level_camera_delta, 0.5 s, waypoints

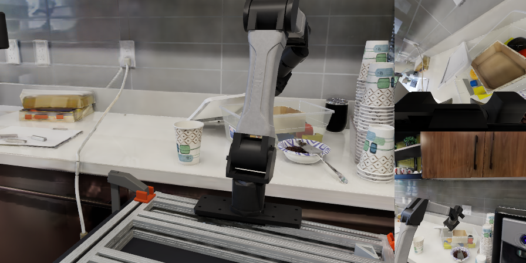R 178 189 1085, -36 60 71, 78 61 -12, 46. Camera 374, 0 27 96, 100 0 0

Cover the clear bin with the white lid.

R422517493480531561501
